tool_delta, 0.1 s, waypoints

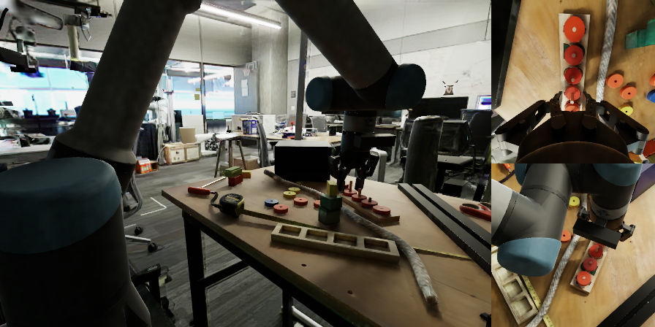R 283 211 661, -2 99 11, -98 0 -20, 45. Camera 250, 0 21 98, 100 2 0

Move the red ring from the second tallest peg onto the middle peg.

R502501504500500500501
